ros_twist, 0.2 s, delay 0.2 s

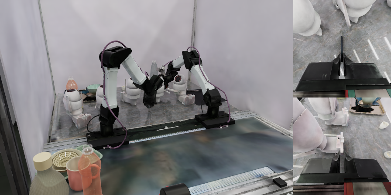R 456 -130 54, -8 95 -32, 100 9 0, 10. L 220 6 42, 76 -26 -60, -38 -92 -8, 7. Camera -951 423 584, 88 -30 -37, -32 -95 0

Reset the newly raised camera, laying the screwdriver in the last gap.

right_twist: {linear: {x: 0.000, y: 0.000, z: 0.000}, angular: {x: 0.00, y: 0.00, z: 0.00}}
right_gripper: {position: 0.000}
left_twist: {linear: {x: -0.088, y: -0.074, z: 0.089}, angular: {x: 0.13, y: 0.30, z: 0.13}}
left_gripper: {position: 0.000}
